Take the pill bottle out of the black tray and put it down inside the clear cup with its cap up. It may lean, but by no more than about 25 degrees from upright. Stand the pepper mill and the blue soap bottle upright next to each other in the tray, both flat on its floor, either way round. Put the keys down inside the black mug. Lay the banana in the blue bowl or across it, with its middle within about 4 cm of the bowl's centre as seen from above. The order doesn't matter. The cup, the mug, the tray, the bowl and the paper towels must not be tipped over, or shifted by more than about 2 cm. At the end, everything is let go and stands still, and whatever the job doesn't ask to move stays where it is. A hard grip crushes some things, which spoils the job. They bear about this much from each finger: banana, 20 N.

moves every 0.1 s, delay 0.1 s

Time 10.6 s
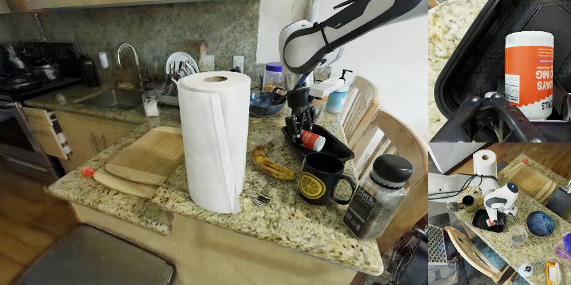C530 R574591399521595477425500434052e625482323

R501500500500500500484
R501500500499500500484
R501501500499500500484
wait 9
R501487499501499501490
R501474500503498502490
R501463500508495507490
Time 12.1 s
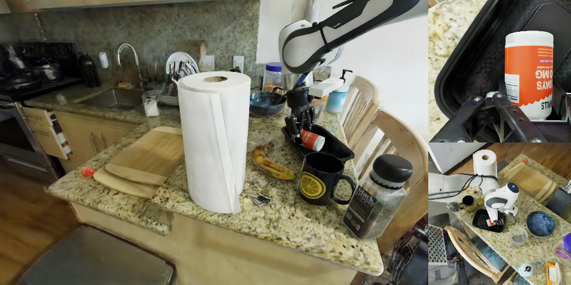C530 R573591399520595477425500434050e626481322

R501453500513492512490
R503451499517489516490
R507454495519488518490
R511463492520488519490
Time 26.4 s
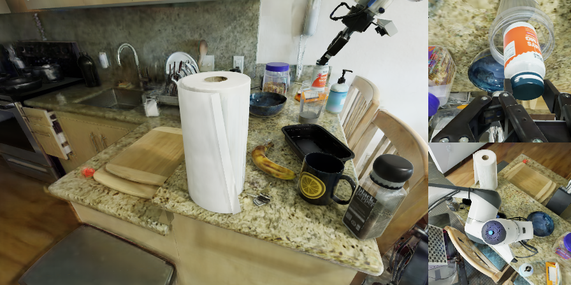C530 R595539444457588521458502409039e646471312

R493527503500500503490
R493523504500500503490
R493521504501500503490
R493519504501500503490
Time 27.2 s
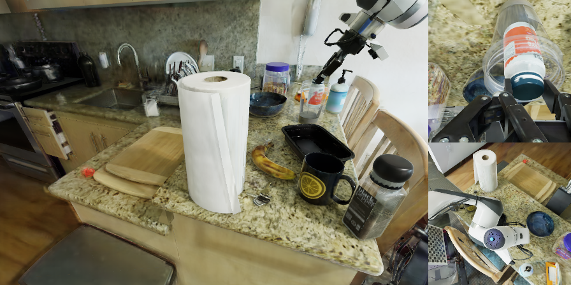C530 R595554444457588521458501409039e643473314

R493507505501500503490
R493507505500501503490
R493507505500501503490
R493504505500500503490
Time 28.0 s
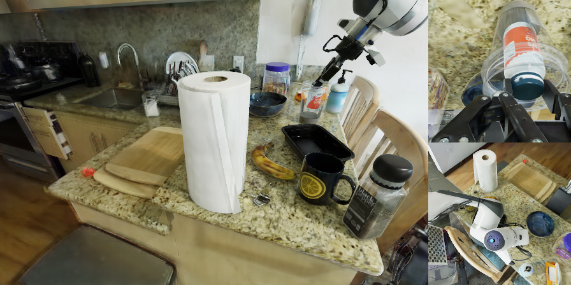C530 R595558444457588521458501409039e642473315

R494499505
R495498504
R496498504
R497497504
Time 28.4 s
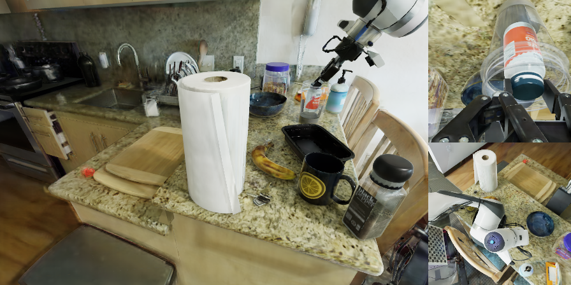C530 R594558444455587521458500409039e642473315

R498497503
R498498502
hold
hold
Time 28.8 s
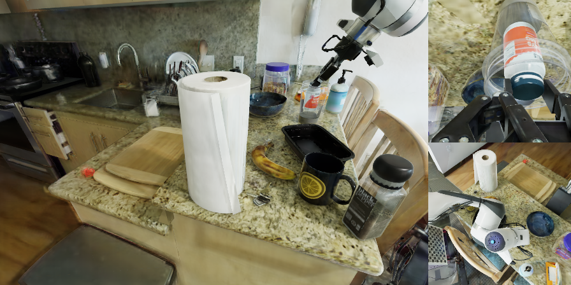C530 R593558445455587521458500409039e641473316

hold
hold
hold
R501500499499500500514
R501500499499500500514
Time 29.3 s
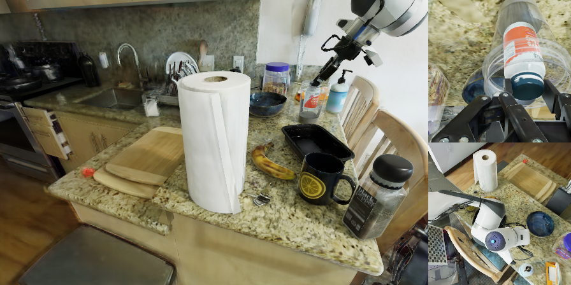C530 R593557445455587521458500409039e641474316

R501500499500501500514
R501500499500501500506
hold
hold
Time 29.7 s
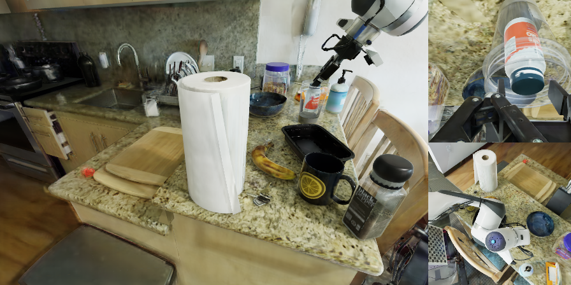C530 R593557445455587521458500409053e641474316

hold
hold
hold
hold
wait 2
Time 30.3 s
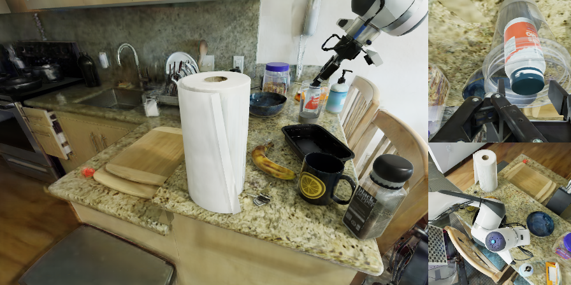C530 R593557445455587521457500410053e641474316

hold
hold
hold
hold
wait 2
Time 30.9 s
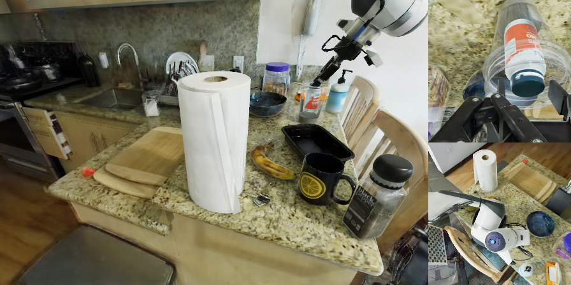C530 R594558445455587521457500410053e641474316

hold
hold
hold
hold
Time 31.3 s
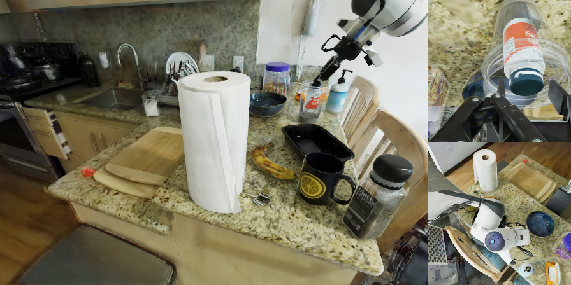C530 R593557445455586522457500410053e641473316

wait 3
R500487500
R500473500
R494466493498508498500
R487462486497515496500
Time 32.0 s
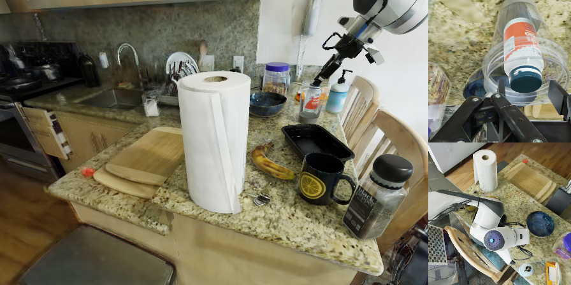C530 R594555445456587522456501410053e643473314

R478471475496518496500
R471481467497518496500
R471493464497517498500
R472501461497515498500
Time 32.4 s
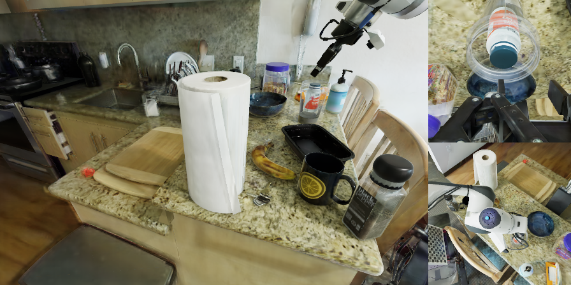C530 R588546439465590526442502418053e648470308

R473505460497514499500
R474506460497514498500
R474508460497513499500
R474510461497513499500
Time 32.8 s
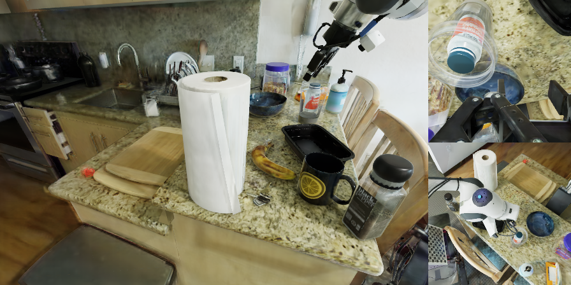C530 R579547427472592528431501427053e652469304

R475511462497512499500
R475514463497511499500
R476517464498510499500
R476518465498510499500
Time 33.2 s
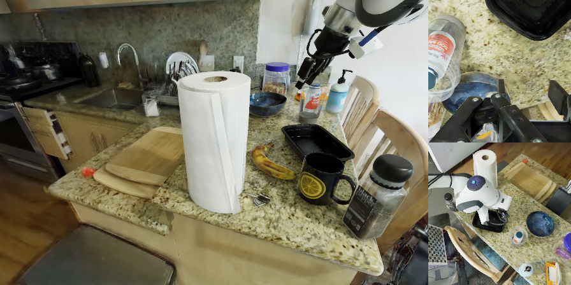C530 R570550415476593529424501435053e654468301

R477521465498509499500
R477522466498508499500
R477523467498508499500
R478524468498508499500
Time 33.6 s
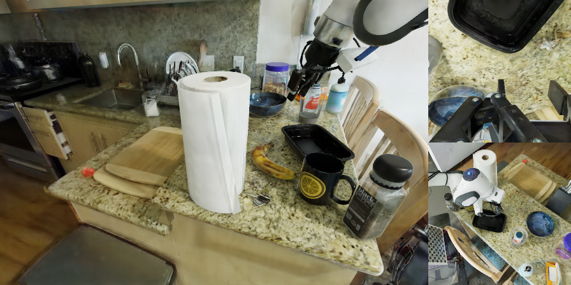C530 R561556404479593529419501441053e653468299

R478525469498507499500
R478525470498507499500
R477527471498507499500
R476528472498507498500
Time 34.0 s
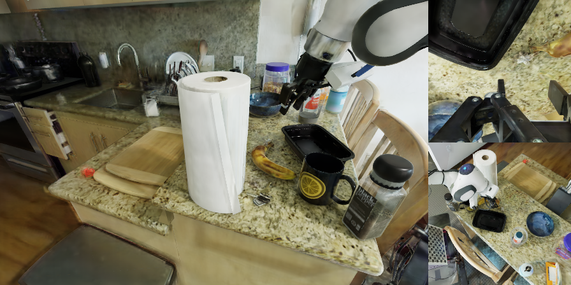C530 R554562393481594528416500446053e652468298

R475529473498507498500
R474529473499506498500
R475529475499505498500
R478527478499505499500
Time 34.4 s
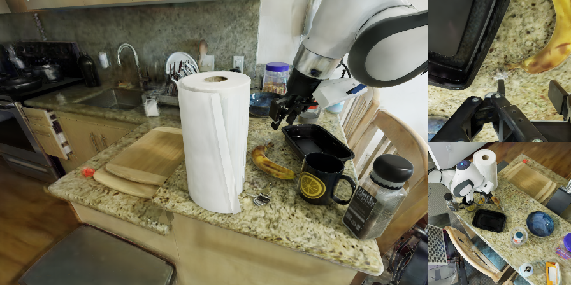C530 R546569382483595528414500450053e648468298

R483523485499504499500
R486519489499504499500
R489516493499504499500
R490514494499504499500
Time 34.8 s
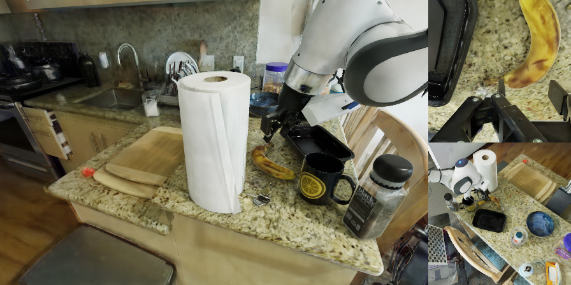C530 R540574375484595528413499451053e645469298

R492513496500503498500
R493513497500503498500
R493512498
R493511499
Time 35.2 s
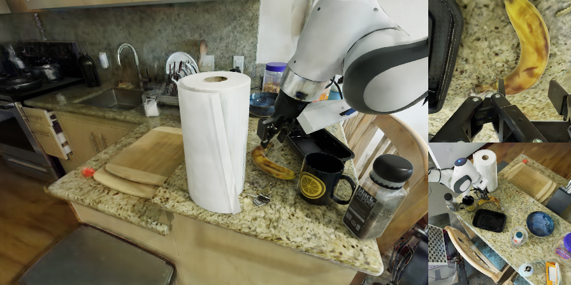C530 R538576372484595528412499453053e643469298

R493511500
R494511500
R495509502
R497508504
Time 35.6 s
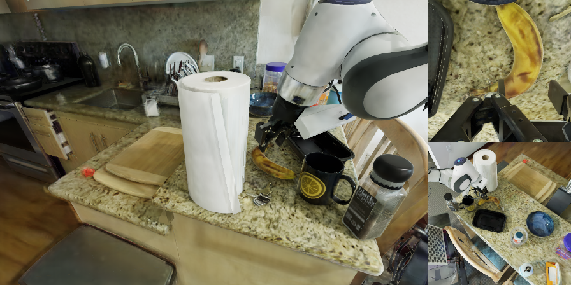C530 R537578370485595528412499453053e642469298

R498507505
R498506506
R498506506
R498506506
R498505506
R498503506
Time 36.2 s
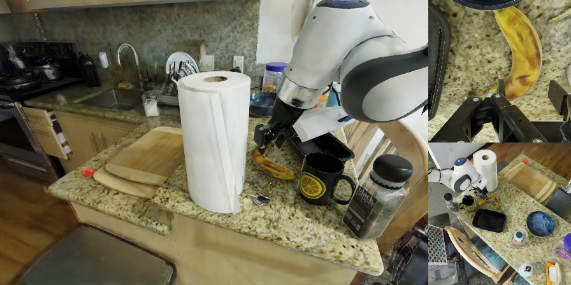C530 R537579369485595528411500454053e641469298

R498501506
R499499504
R500499502
hold
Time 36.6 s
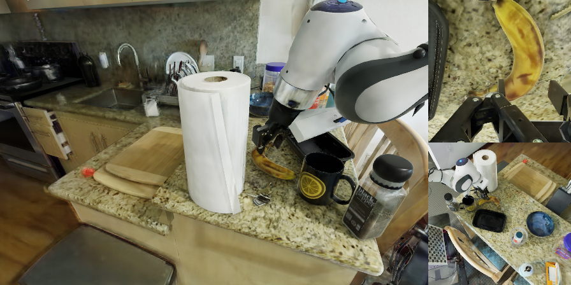C530 R536580371486595528411500455053e639470299

hold
R502499499
R502499499
R502499499
R502499499
R502499499
R502499499
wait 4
R500502499499499500500
R499505498
R499509497498499499500
R498512497497498499500
R498514497497498499500
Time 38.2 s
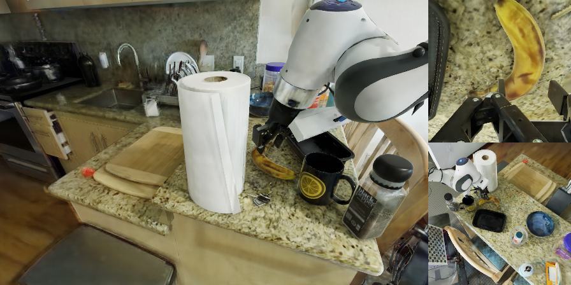C530 R536580371487595528411501455053e639470299

R497516497497497499500
R496517497496497500500
R495517497496497500500
R494517497496498500500
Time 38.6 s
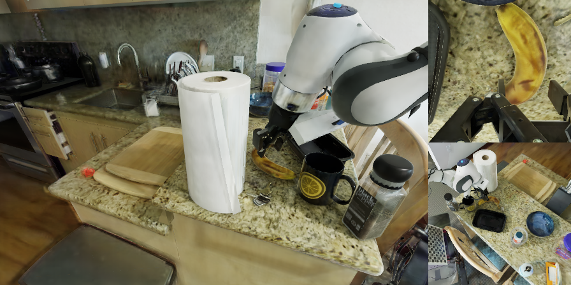C530 R537582370488596526412502453053e638470299

R493516498497498500500
R493513499497498501500
R492513500498498501500
R492513501
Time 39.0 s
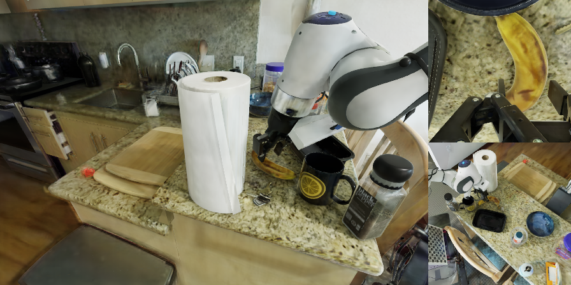C530 R537585369489596524412502452053e636471300

R492514502
R492515502
R492516502
R493516502499499503500
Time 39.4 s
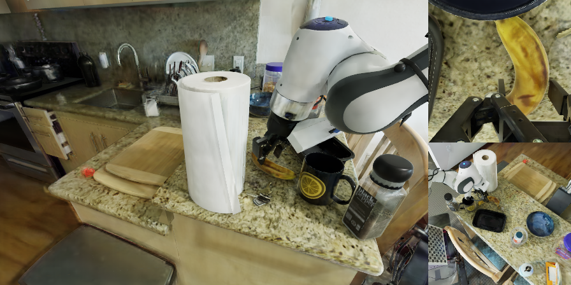C530 R537588369490597524413503452053e635471301

R493517502499499503500
R494517501
R495517501
R496514500
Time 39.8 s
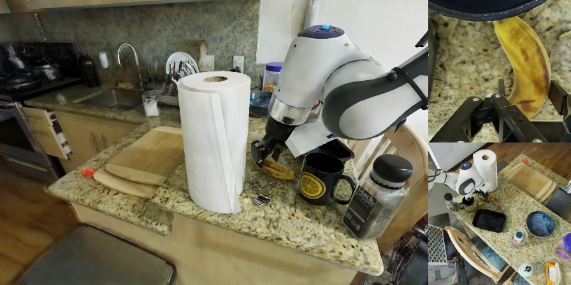C530 R536591370489597524413502451053e633472301

R496511500
R496508499
R496507499
R496506499
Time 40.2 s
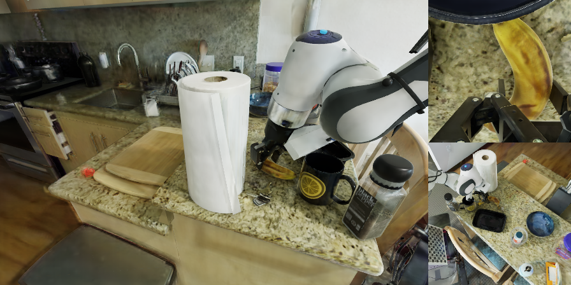C530 R536592370490597524413503451053e632472302

R497507499
R498507499
R499505499
R500503500
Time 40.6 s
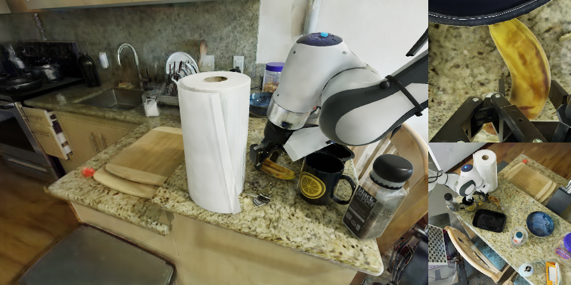C530 R535593370488597523413500451053e631472302

hold
hold
hold
hold
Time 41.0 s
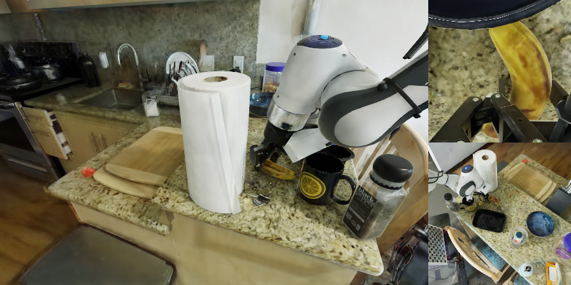C530 R535594370487597523413500451053e631473302

R501499500500500500482
R501499500500500500482
R501499500500500500485
R501499499500500500495
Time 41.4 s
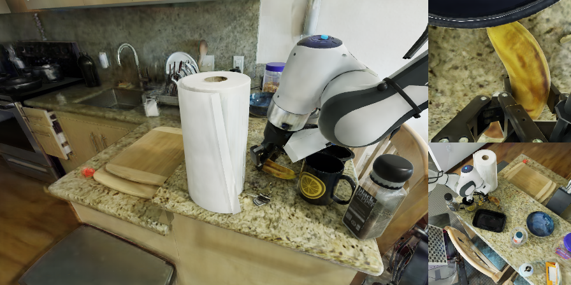C530 R535594370487597523413500451038e631473302

hold
hold
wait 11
R499499501500500499507
R499499501500500500507
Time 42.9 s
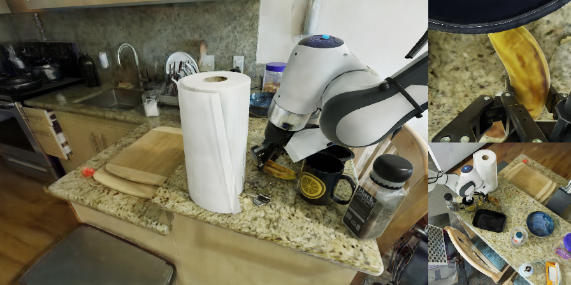C530 R535594369487597523413500451036e631472302

R499499501500500499505
hold
hold
hold
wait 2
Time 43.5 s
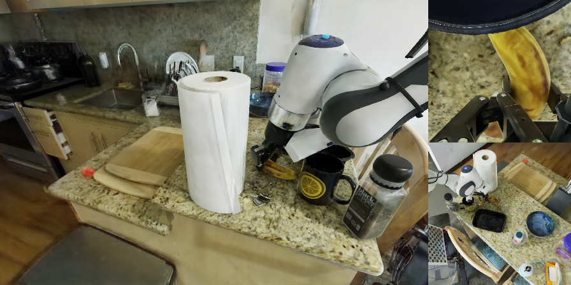C530 R535594369487597522413500451043e631472302

hold
hold
hold
hold
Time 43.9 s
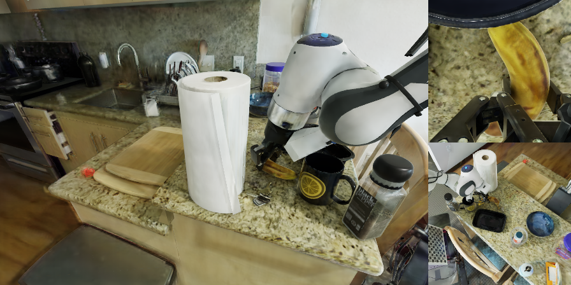C530 R535593370488597522413500451043e631472302

hold
hold
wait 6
R499501500500500501492
R499500500500500501492
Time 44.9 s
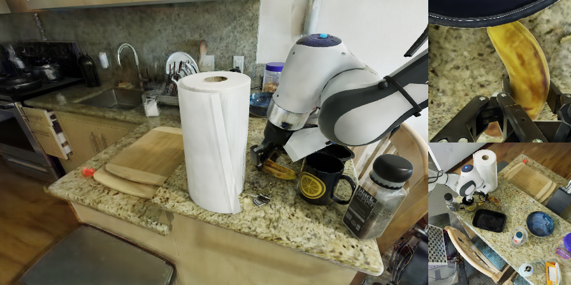C530 R535594370488597522413501451041e631473302

R500500500500500501494
hold
hold
hold
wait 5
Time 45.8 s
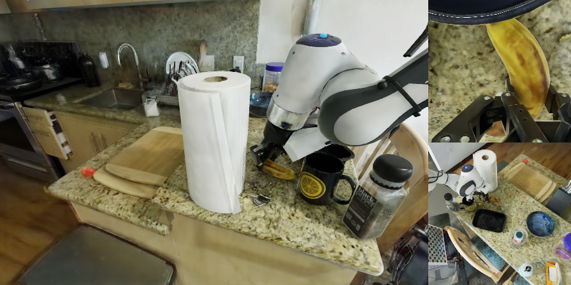C530 R535593370488597522413500451035e631473302

hold
hold
hold
R503487505
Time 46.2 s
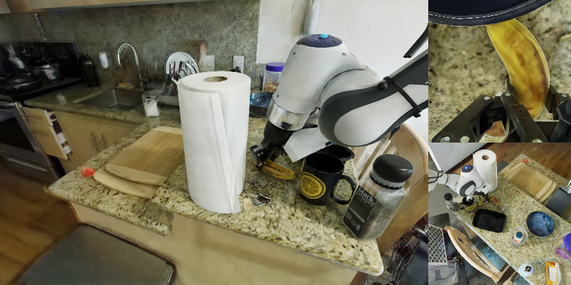C530 R535594370487597523413500451035e631473302

R504474511
R507461530500502500500
R510450547
R512445560500503500500
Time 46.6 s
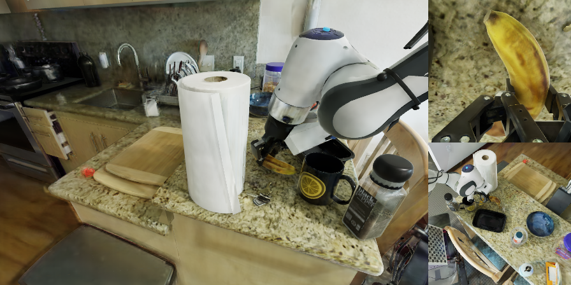C530 R536590374486596523413499451035e632472302

R513446567500504499500
R510454561500504499500
R506462553500503498500
R502469546500502498500
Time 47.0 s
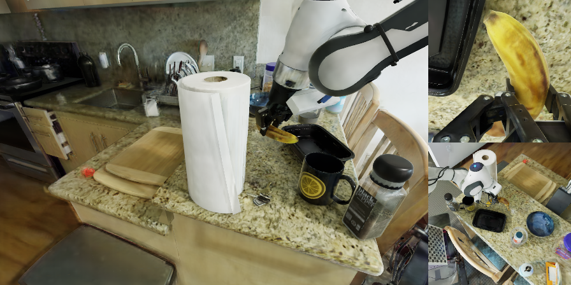C530 R540576392485596524411498455035e635472304

R498479534500502497500
R498481536500502497500
R498481539500502497500
R499478545500503497500
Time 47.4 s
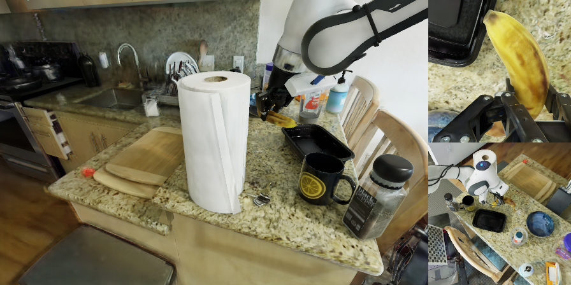C530 R542569403486596525410498457035e634473307

R499480538500502497500
R498481541500503497500
R497482542500503497500
R497481548501503497500
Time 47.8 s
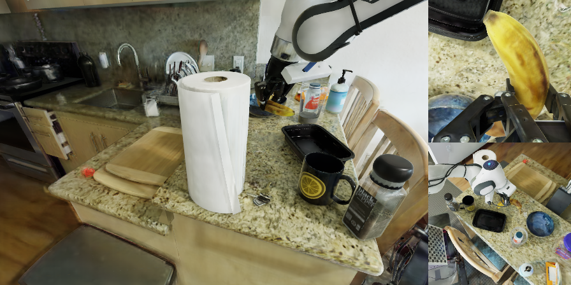C530 R543565414488596526409499459035e630475310

R497484540501503497500
R497486542501503497500
R496488544500504497500
R496488549501504497500
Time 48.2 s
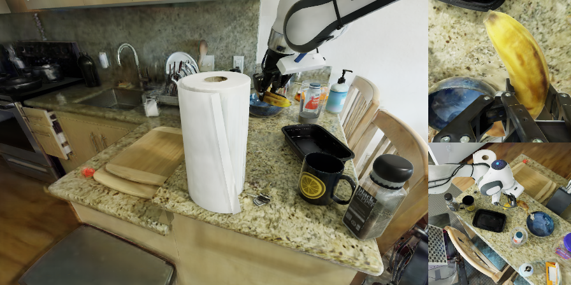C530 R544562425489595528408501462035e626478315

R496489542500503497500
R496493544501504497500
R496496546501505497500
R496498551502506497500
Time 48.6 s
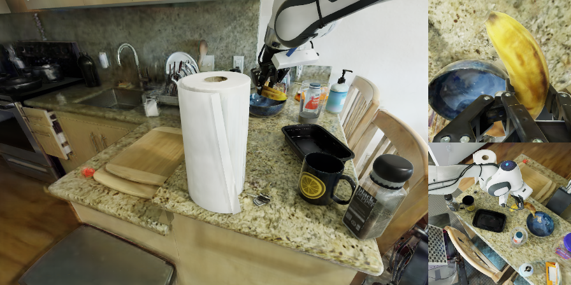C530 R545560437491595529406502466035e621483321

R496498542502505497500
R496503543502506497500
R497507543502507498500
R498510547503509498500
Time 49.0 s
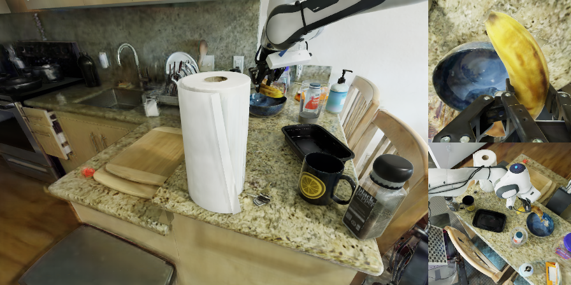C530 R545562449494595532405504470035e617490328

R498508539502508498500
R498512538503509498500
R498515538503510498500
R498517539504510499500
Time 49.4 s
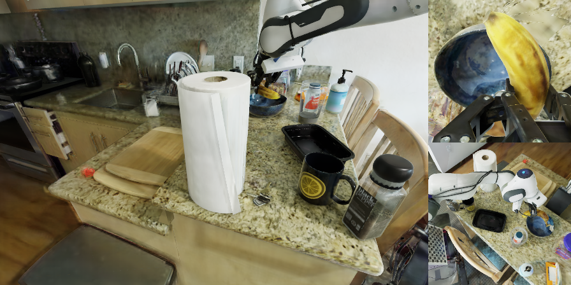C530 R547567460497594535403505476035e613498335

R498512532503508499500
R498513527502507499500
R497512522502507499500
R497511519502507499500
